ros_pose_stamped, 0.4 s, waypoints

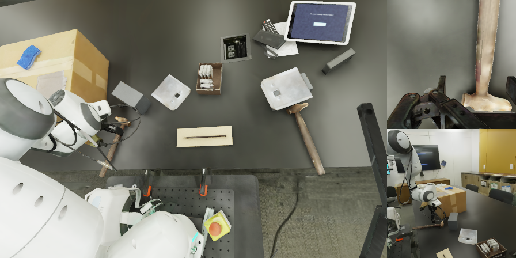R 396 352 91, -4 -1 -100, 29 96 -2, 77. Camera 147 -203 954, 28 20 -94, 3 -98 -20
pose: {position: {x: 0.3961, y: 0.3525, z: 0.0913}, orientation: {x: -0.149, y: -0.989, z: 0.006, w: 0.019}}
gripper: {position: 0.0767}

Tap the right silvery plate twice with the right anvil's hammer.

pose: {position: {x: 0.3914, y: 0.2856, z: 0.1208}, orientation: {x: -0.127, y: -0.991, z: 0.002, w: 0.034}}
gripper: {position: 0.0758}
